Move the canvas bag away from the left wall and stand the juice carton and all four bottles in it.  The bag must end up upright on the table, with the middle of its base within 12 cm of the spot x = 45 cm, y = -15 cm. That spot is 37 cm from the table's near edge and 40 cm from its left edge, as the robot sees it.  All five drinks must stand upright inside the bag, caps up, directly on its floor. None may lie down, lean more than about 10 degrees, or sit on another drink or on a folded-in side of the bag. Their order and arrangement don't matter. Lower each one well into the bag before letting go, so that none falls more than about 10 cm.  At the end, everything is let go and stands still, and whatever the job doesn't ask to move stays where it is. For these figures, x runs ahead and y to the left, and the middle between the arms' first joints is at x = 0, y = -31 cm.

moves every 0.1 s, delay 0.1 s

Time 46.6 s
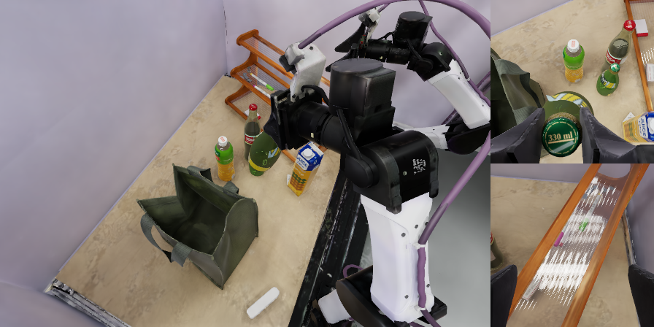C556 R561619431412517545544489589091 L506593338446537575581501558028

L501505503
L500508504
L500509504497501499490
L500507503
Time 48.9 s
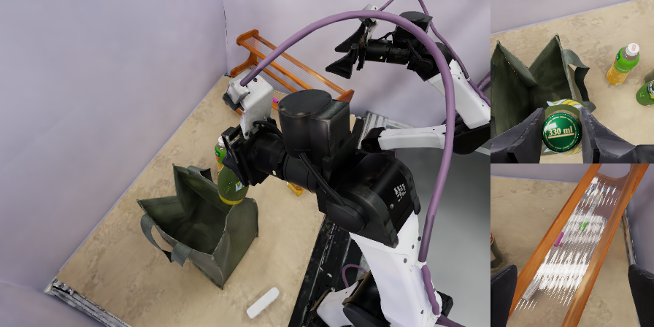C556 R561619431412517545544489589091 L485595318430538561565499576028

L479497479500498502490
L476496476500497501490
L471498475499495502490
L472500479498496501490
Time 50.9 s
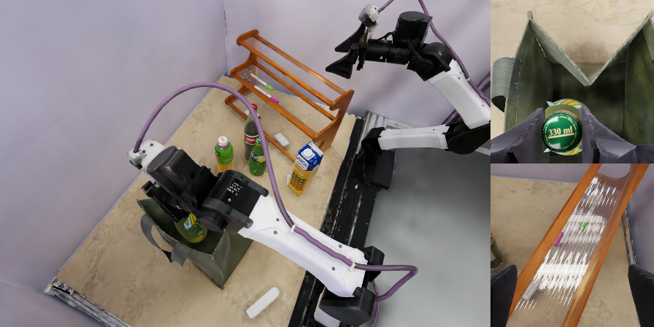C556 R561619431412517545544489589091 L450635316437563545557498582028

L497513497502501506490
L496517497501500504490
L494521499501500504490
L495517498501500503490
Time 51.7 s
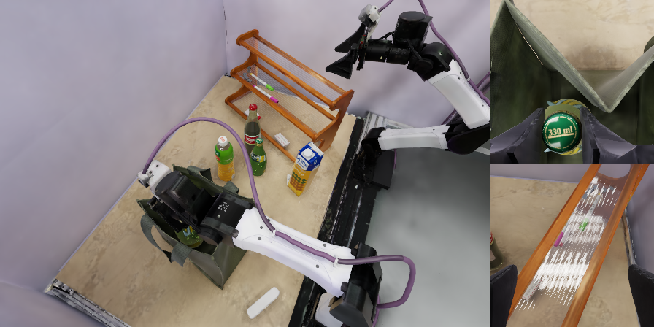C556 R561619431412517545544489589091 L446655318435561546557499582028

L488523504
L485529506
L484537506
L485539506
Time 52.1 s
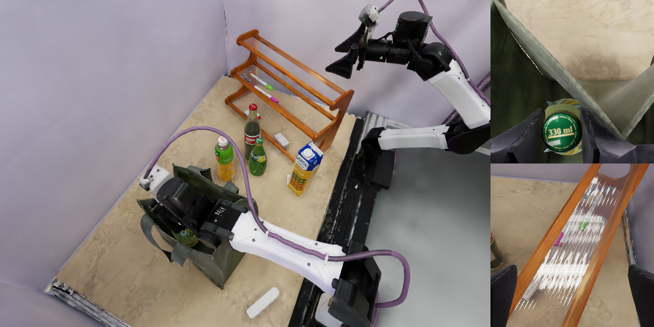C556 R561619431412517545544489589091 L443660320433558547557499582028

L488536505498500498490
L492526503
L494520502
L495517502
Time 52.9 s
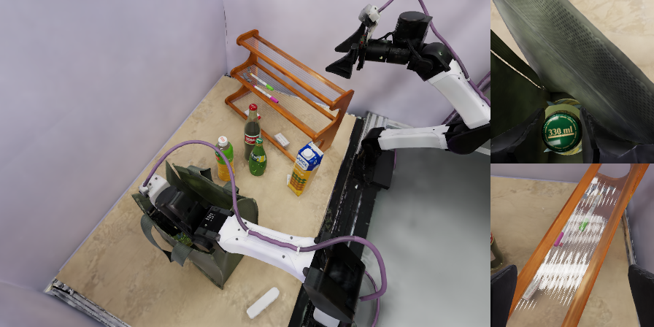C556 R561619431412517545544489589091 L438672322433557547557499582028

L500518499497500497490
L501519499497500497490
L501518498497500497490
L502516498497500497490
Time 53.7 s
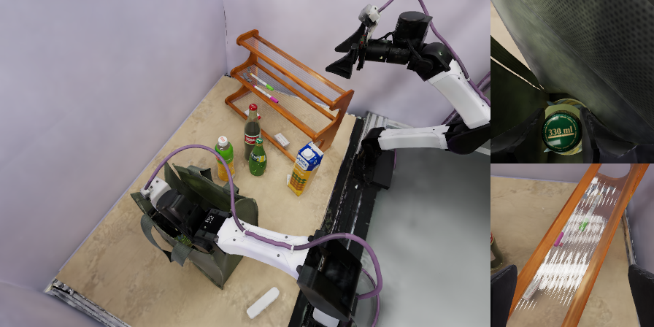C556 R561619431412517545544489589091 L437676323433557547557499582028

L502511497497500497490
L502510497497500497490
L502509498497500497490
L502509498498500497490
L502509497498500497516
L502509497498500497516
L502509498498500497515
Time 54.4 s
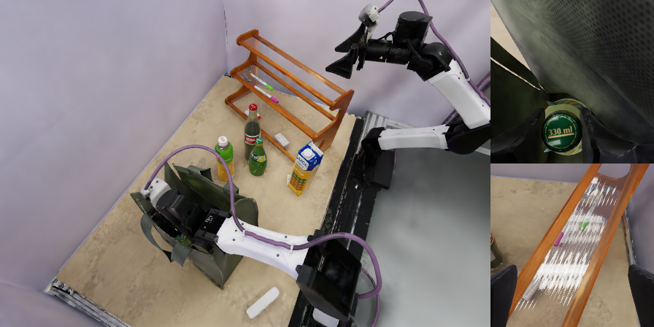C556 R561619431412517545544489589091 L437676323432556547557500582035

L505511498498500495500
L506511498498501495500
L506508498498501495500
L506506499499501496500
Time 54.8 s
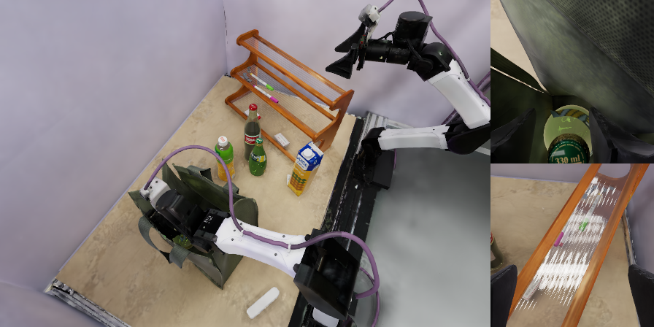C556 R561619431412517545544489589091 L436677323432557546557501582043

L506498499499501497500
L506492499
L506473498
L507456498
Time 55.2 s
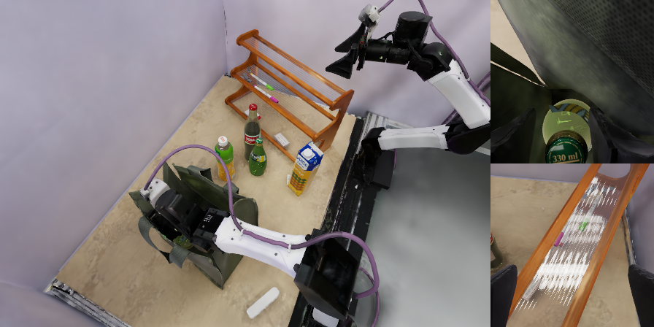C556 R561619431412517545544489589091 L437677322434560545557501582043

L508436497
L512424495
L516419492
L519420490
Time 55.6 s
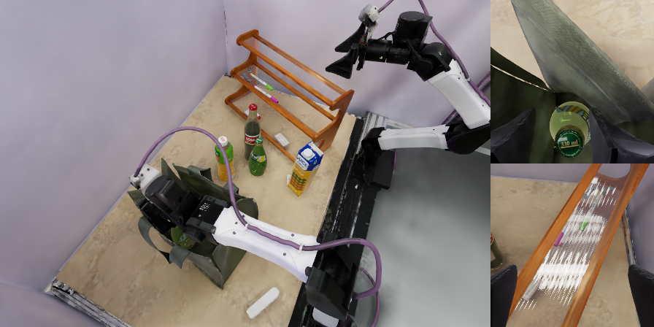C556 R561619431412517545544489589091 L436661323433559546557501582043

L521436491
L522452493499501496500
L528473504498503494515
L533487515497506493515
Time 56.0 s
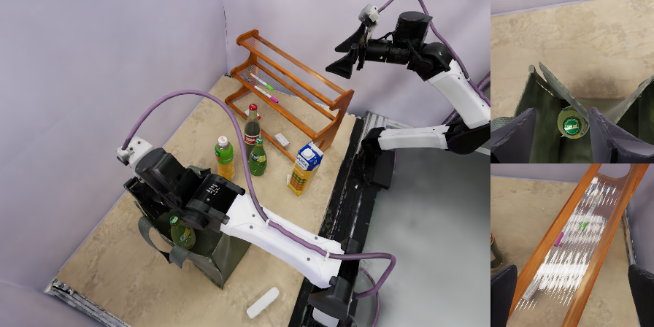C556 R561619431412517545544489589091 L439636321430554547557502582045

L530500517497505492511
L532503522497506493500
L531502523498505495500
L533499526499505497500
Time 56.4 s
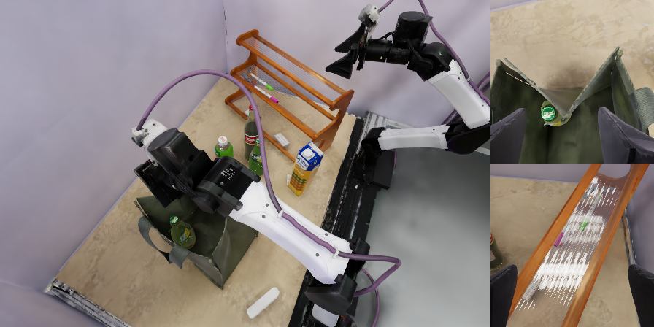C556 R561619431412517545544489589091 L448632328436558552564501577058

L525498520500503498500
L526496520501503499500
L527495519501503499500
L531494523501503500500
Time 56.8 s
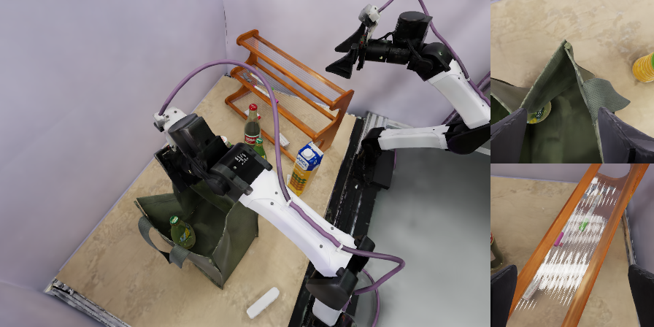C556 R561619431412517545544489589091 L456633337442560556570501572058

L527494518
L528496519502503500500
L528498517502502500500
L531500521502503500500
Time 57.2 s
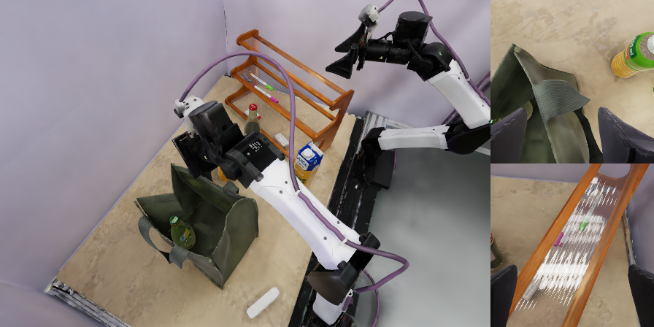C556 R561619431412517545544489589091 L465633346447560559575501566058

L526500516502502501500
L526501518503503501500
L524502518503503502500
L527503522504503502500
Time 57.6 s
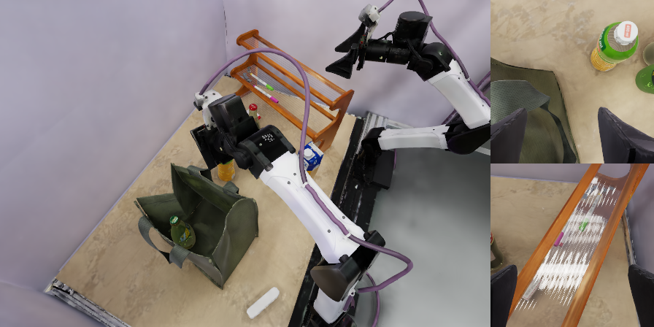C556 R561619431412517545544489589091 L474637353452562562580501561058

L522500518504502502500
L522503519505503502500
L521505518505503502500
L524511522505503502500
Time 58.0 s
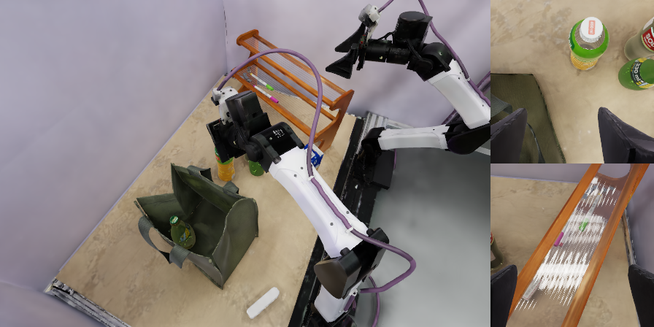C556 R561619431412517545544489589091 L482641360457563565584501555058

L520506518505502502500
L521506519505503502500
L519507519506503502500
L522513522506503502500
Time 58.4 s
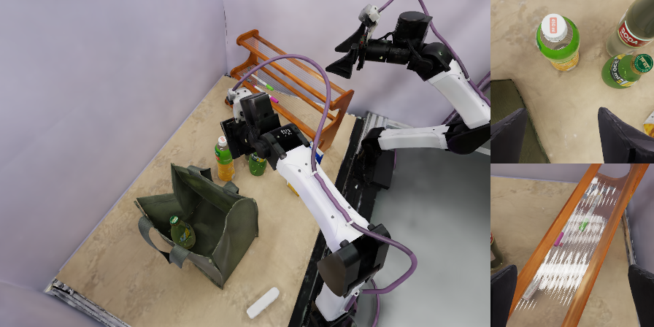C556 R561619431412517545544489589091 L490646367462563568587501549058

L518509517505502502500
L519509518505503502500
L517510520506503502500
L519519522505503501500
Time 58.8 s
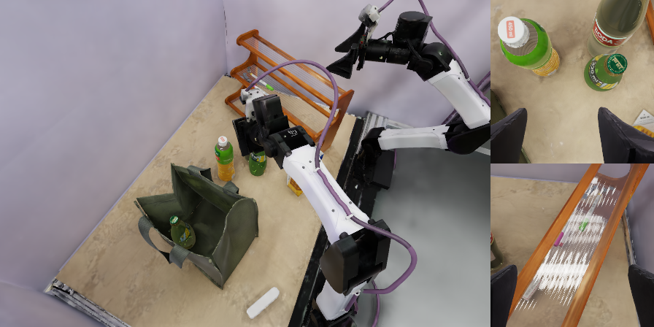C556 R561619431412517545544489589091 L497652373466562571591501543058

L515518517504502501500
L514518518504503500500
L509519517503502500500
L508522517502502500500
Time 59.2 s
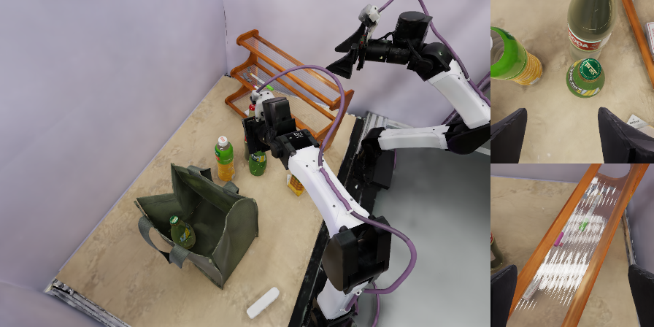C556 R561619431412517545544489589091 L503656378470560574593501537058

L508524515
L509521513501502499500
L506516509
L503513507502501500500
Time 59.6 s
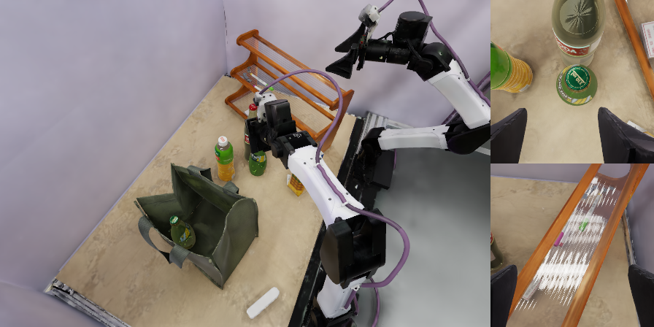C556 R561619431412517545544489589091 L505661383472560575594501535058

L501513506502501500500
L502516507501502500500
L502516507
L503517508500503499500
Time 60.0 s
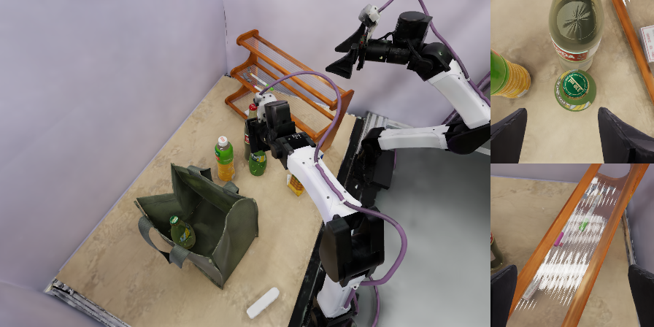C556 R561619431412517545544489589091 L505662384471558576594501535058

L504515505500503499500
L504512503
L504509502
L503508501
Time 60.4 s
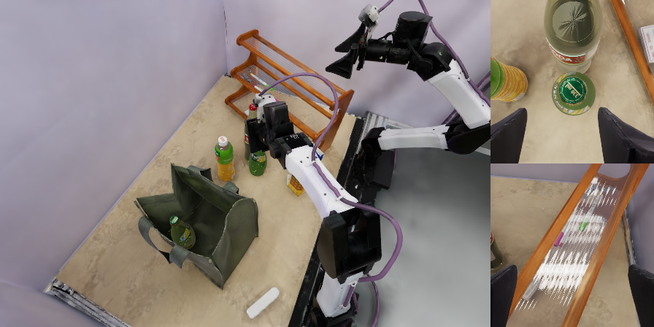C556 R561619431412517545544489589091 L505664386473559576594501533058

L503508501
L503507500
L502503500
hold
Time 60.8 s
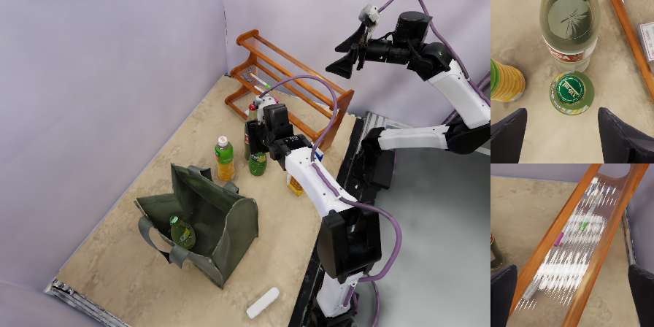C556 R561619431412517545544489589091 L506667386474559576595500532058

hold
hold
hold
hold
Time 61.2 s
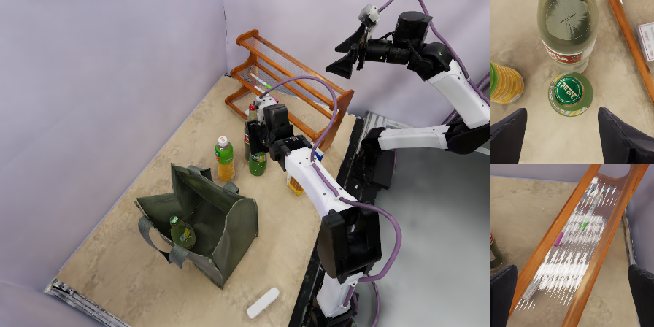C556 R561619431412517545544489589091 L506667386474559577595500532058

L500504503
L499507507
L498514512
L496520515
L495521515
L495516513
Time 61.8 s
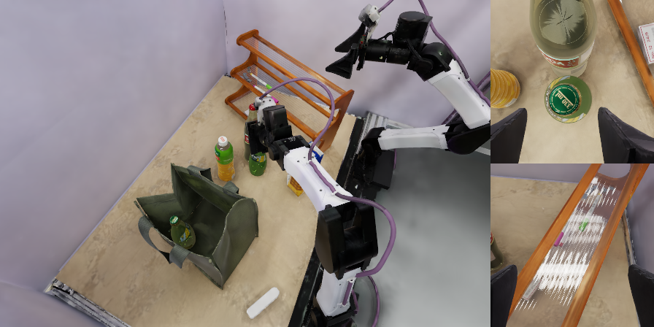C556 R561619431412517545544489589091 L506671389475559576595500531058

L496508511
L496504510
L496504509
L496506509
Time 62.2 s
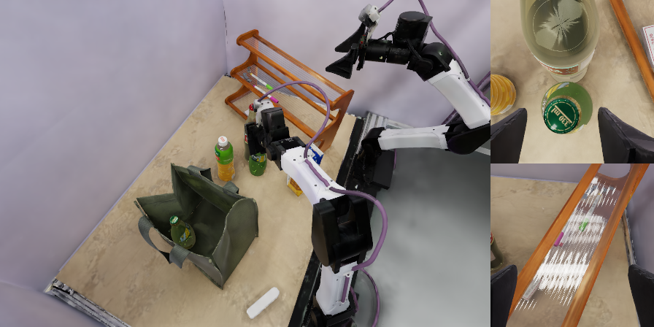C556 R561619431412517545544489589091 L505675391475559576595500531058

L496507509
L496506509
L496503507
L496500506
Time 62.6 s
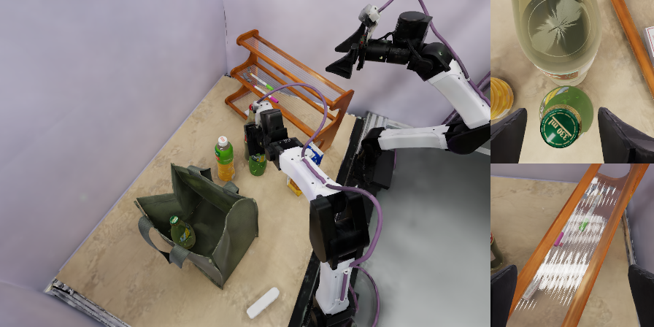C556 R561619431412517545544489589091 L505678392475560576595500531058

L497497505
L497496504
L497497504
L497497504
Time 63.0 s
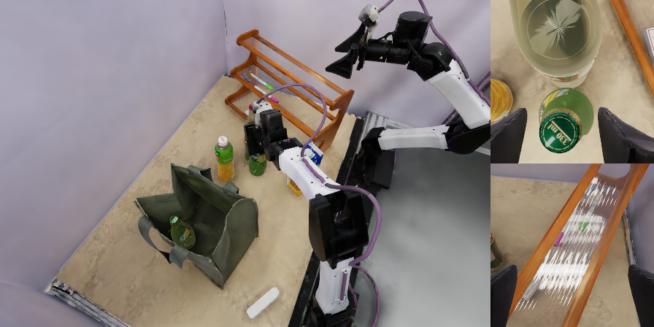C556 R561619431412517545544489589091 L505678393475559576595500531058

L497497503
L497496503
L497494503
L498493503
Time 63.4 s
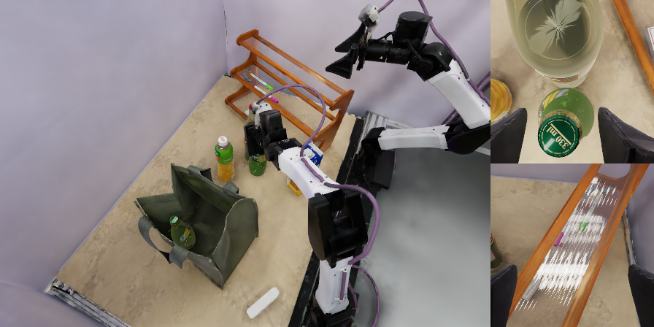C556 R561619431412517545544489589091 L505679393475560576595500531058

L498495501
hold
hold
hold
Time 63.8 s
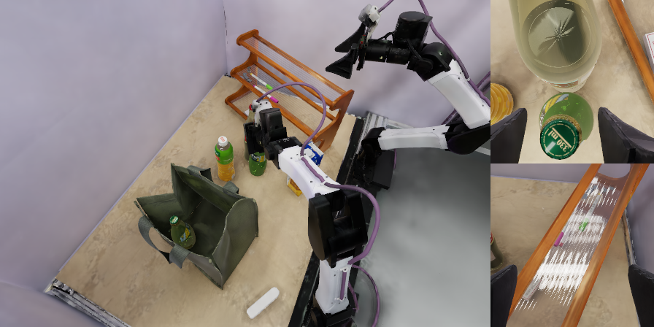C556 R561619431412517545544489589091 L504678394475559577595500531058

L500500499500500500460
L500500499500500500460
L500501499500500500460
L500500499500500500473
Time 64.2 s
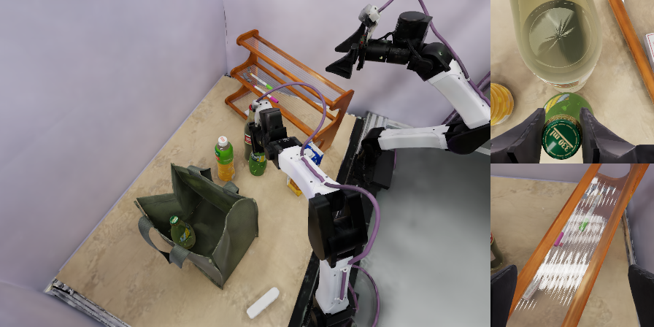C556 R561619431412517545544489589091 L504677394475559577595500531028

L501500500500500500472
L501501500500500500472
L499488505504500501490
L496476511508500503490
L498464503507499502490
L500452496505499502490
L503438479504498501490
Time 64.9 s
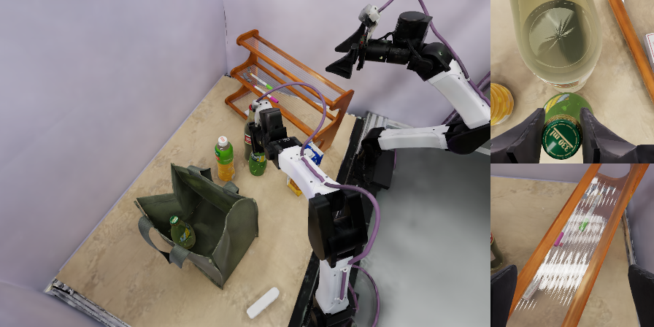C556 R561619431412517545544489589091 L504677394475559577595500531029

L506424465503497501490
L505425470506497502490
L503427481510497504490
L502422477512496504490
